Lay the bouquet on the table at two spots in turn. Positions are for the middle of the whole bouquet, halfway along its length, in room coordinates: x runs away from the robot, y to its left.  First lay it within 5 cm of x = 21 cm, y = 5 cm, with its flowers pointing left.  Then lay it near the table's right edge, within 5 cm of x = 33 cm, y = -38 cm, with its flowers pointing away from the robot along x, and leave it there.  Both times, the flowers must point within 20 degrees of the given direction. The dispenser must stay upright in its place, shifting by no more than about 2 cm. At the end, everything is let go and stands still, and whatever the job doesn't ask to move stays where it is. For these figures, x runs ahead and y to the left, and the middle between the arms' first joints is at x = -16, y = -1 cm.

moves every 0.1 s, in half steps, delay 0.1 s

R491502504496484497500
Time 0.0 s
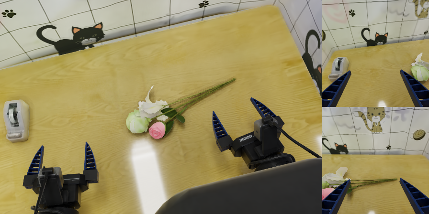C570 R546698320465526590593504536102e595650200 L442700296493525597600500507102e457656168

R482504509495470493500
R477500512496462487494
R474502509494462489494
R475504512495462485492
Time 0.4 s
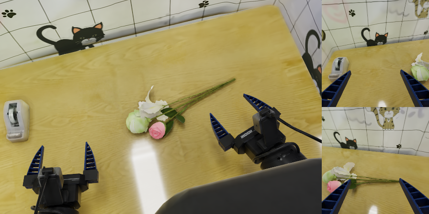C570 R542699321449532580585502553099e613645215 L442700296493525597600500507102e457656168

R477504512495464483495
R479504512497466481493
R479504512497466481495
R479504514496468479493
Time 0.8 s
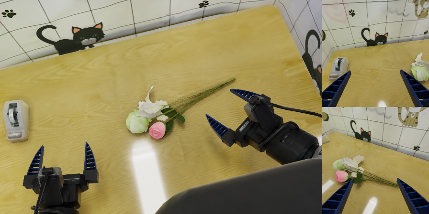C570 R537701323435542564569496573089e625633240 L442700296493525597600500507102e457656168

R479504514498468477495
R479504514498468475493
R481504515498470475495
R481502517500470476492
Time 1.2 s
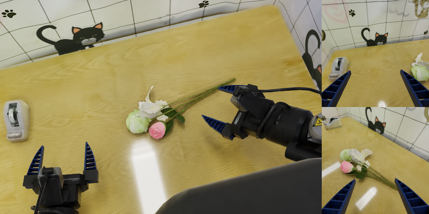C570 R533703324430555547550490586081e626619263 L442700296493525597600500507102e457656168

R481502517501470474494
R481502517501470472493
R480502519503470472495
R479504516503472472493
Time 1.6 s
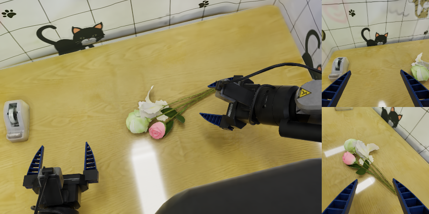C570 R529705326434568532529484594071e616605283 L442700296493525597600500507102e457656168

R479504516503472472495
R479504516508472479494
R488500512503484484500
R489506504502490480500
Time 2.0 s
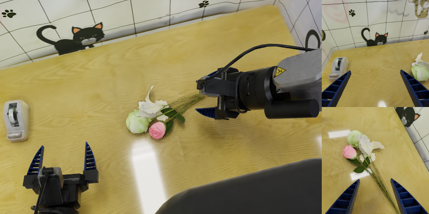C570 R526706329441577523508478597063e602595294 L442700296493525597600500507102e457656168

R491504504497490481500
R485506503497480471500e451486523
R479512504497472463500e436490529
R473514503496464457493e425496533
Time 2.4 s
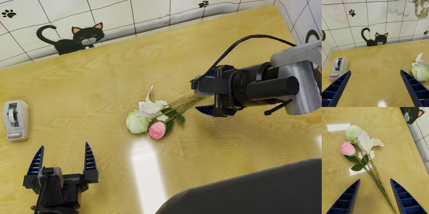C570 R525707331447582522503475597062e598594296 L442700296493525597600500507102e457656168

R464514495494458454493e417504533
R459514490495456452500e411512530
R455512492496460457500e410518526
R463500501499482482500
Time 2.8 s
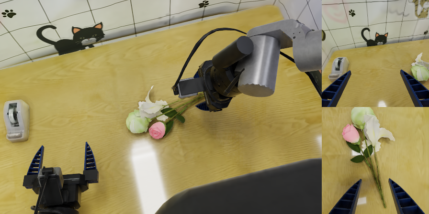C570 R523710332469594513475479595056e586595301 L442700296493525597600500507102e457656168

R484504507503490486500
R493510507504486480500
R485506505503486482500e471532503
R491502504502494490500e498536500
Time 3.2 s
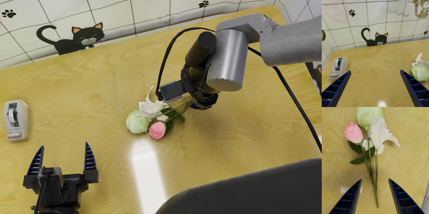C570 R519711334481597512462482591056e576597303 L442700296493525597600500507102e457656168

R490506500499496494500
R492508501500492490500
R489506502502490488500
R489506504505490487500e474522499
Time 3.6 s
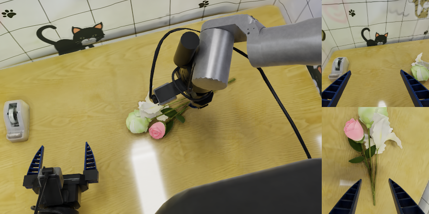C570 R518713334488599511456485589056e573602303 L442700296493525597600500507102e457656168

R493506505502492488500e482524499
R492504499
hold
hold
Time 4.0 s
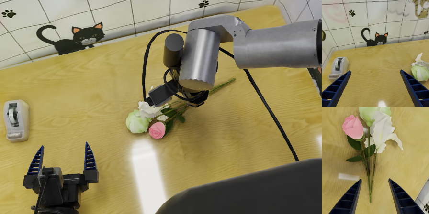C570 R517713335493599512451486586056e569605303 L442700296493525597600500507102e457656168

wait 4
R510524500500504500500
R522548502498508500500
R528564501494510499500
R524566502494510497500
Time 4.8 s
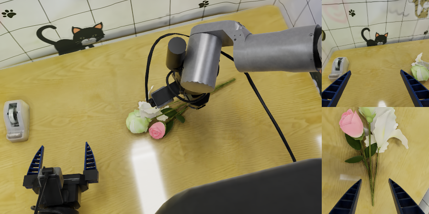C570 R519719335494599511455487588056e569609302 L442700296493525597600500507102e457656168

R514564503498508498494e490558486
R508558503500504500494e491556484
R502548498498502502495
R500538502
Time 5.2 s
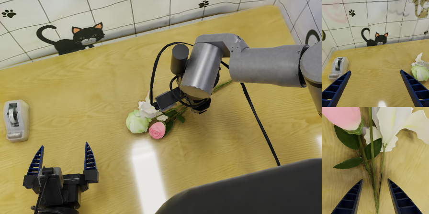C570 R522731336495599510458489590050e567619300 L442700296493525597600500507102e457656168

R498524502500500500493
R500516502500500500494
R500508502500500500491
R500504500500502500493
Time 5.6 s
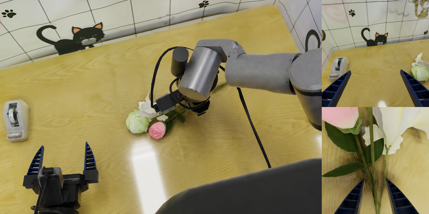C570 R522736336495599510458489590042e565623298 L442700296493525597600500507102e457656168

R498500500500500500460
R498500500500500500463
R500500502500500500471
R500500502500500500472
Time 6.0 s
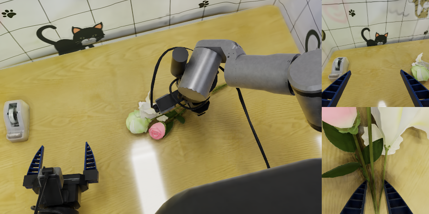C570 R522736336495599510458489590029e564623298 L442700296493525597600500507102e457656168

R500500500502500500472
R500480500
R500462500
R501442508
